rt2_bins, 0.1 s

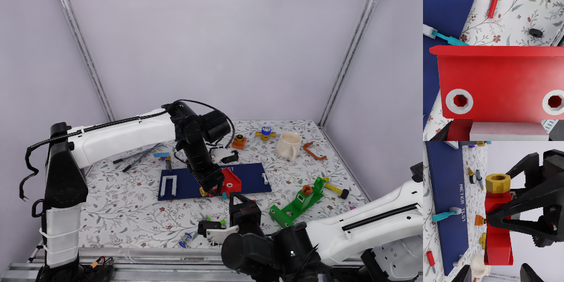R 136 -41 183, 94 29 -20, 20 4 98, 45. L 201 21 174, -5 -26 -96, -85 -49 18, 64. Camera -173 6 660, 77 2 -64, 1 -100 -2

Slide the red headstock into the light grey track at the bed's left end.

0 128 128 128 128 129 128 130 128 128 128 128 128 128 192
